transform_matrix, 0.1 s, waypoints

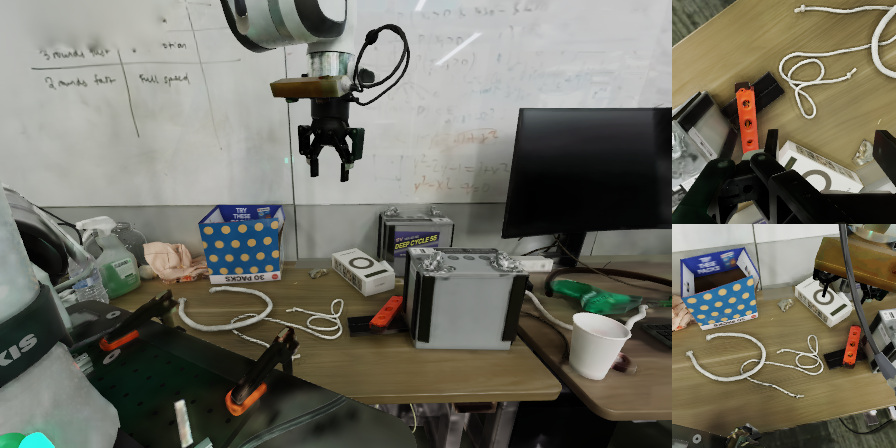R 499 -13 407, 4 6 -100, 9 99 6, 71. Camera -10 -283 492, 85 43 -31, 44 -90 -1
matrix: -0.995 0.093 0.035 0.499 0.095 0.994 0.057 -0.013 -0.030 0.060 -0.998 0.407; gripper: 0.071

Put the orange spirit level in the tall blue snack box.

matrix: -0.996 0.075 0.046 0.514 0.078 0.996 0.047 -0.043 -0.042 0.050 -0.998 0.363; gripper: 0.072
